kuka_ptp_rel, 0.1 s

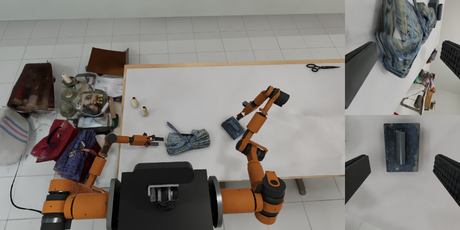R joints 146 -78 -64 -80 -11 130 -64, 516 -477 216, 12 7 -99, 52 -85 0, 71. L joints -92 -91 112 -98 -58 71 -21, 417 32 84, 8 -89 -44, 4 -44 90, 71. Camera -82 -19 1359, 48 -2 -88, -4 -100 1

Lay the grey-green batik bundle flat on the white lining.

R: GRIP(72.6)
L: PTP_REL {A1 -0.41, A2 1.57, A3 -0.65, A4 -4.97, A5 -0.71, A6 2.68, A7 -4.09}
L: GRIP(72.5)
